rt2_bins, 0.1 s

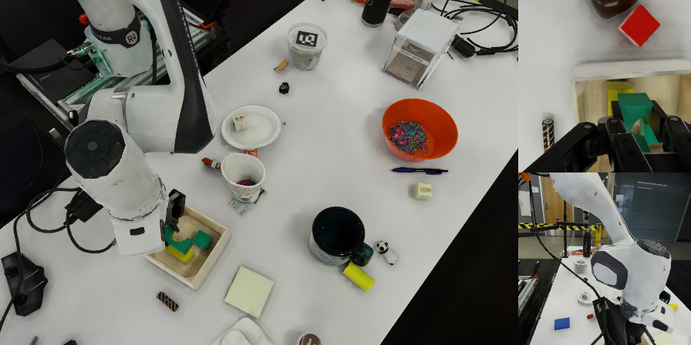R 491 -268 74, -1 2 -100, -18 98 2, 29. Camera 783 -306 764, -32 34 -88, 73 68 -1

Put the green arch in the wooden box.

0 128 128 128 128 128 128 255
